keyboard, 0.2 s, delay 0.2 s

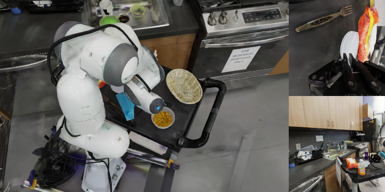R -80 1029 637, -39 68 62, -34 -74 58, 12. Camera 1078, 0 86 51, 100 0 0

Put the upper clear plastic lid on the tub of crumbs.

> d19 r3 s21 i1 e3 x12
